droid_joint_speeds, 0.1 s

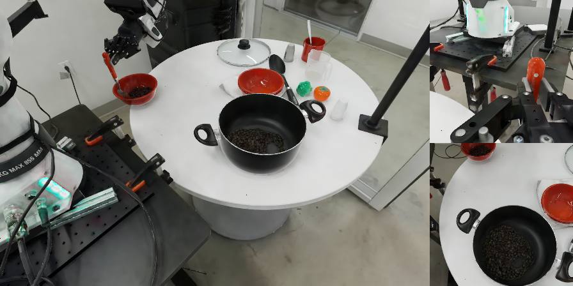R joints 41 61 -12 -77 14 58 0, 314 246 192, -89 -41 -20, -42 91 0, 15. Camera 63 -464 579, 45 47 -76, 69 -72 -4

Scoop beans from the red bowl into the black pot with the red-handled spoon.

[-0.03, 0.18, 0.02, 0.17, 0.01, -0.01, 0.03, 1.00]
